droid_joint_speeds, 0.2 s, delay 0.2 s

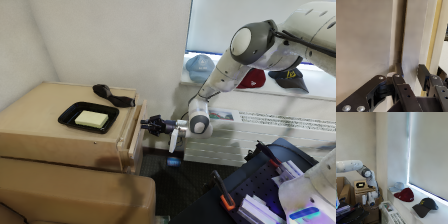R joints -20 85 13 -88 107 103 -89, 627 153 -78, 60 80 2, -2 -1 100, 26. Camera 81 410 506, 62 -46 -64, -55 -83 7

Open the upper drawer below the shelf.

[-0.16, -0.07, -0.16, -0.17, -0.16, -0.18, -0.05, 1.00]
